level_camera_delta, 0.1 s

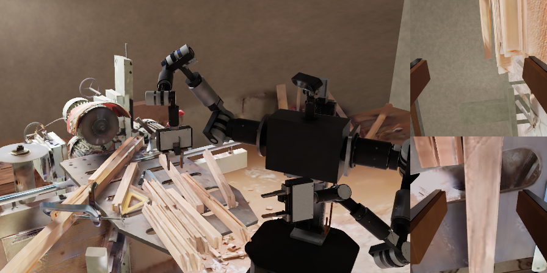R -125 743 1680, 0 100 0, -93 0 -36, 49. L 199 712 1283, -96 2 -29, 5 99 -9, 65. Base. Head -35 31. Camera 808, 0 34 94, 100 0 0

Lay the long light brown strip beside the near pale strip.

R499506501500500500501 L500500500500500500499 E501500
